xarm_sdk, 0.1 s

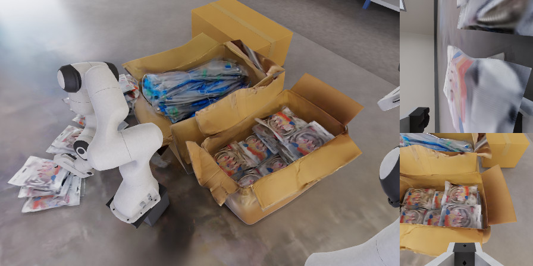R 618 -305 614, 17 44 -88, 93 -37 0, 0. L -105 854 99, -58 73 -37, 23 -29 -93, 75. Camera -297 -109 1257, 52 34 -78, 54 -84 0
right.set_servo_cartesian([618.2, -304.8, 614.3, -179.8, -28.1, 68.3])
right.set_gripper_position(0)
left.set_servo_cartesian([-105.2, 854.5, 99.0, -111.8, 0.1, 38.6])
left.set_gripper_position(822)

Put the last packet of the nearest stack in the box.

right.set_servo_cartesian([618.2, -304.7, 614.3, -179.8, -28.0, 68.2])
left.set_servo_cartesian([-110.2, 862.9, 95.6, -111.9, 0.1, 38.2])
left.set_gripper_position(849)
